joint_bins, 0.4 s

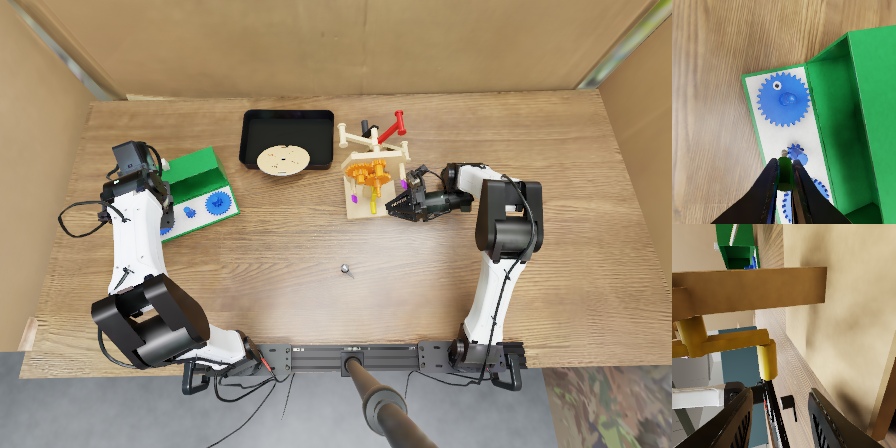R joints -3 135 83 -62 -74 -23, 364 -105 49, -6 96 -26, -1 -26 -97, 33. L joints 24 98 79 -53 -19 -75, 326 455 151, 15 42 -89, 97 13 22, 9. Camera 33 34 893, 33 1 -94, -1 -100 -1

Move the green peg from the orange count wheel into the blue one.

128 128 128 128 128 128 97 157 169 180 91 162 112 8
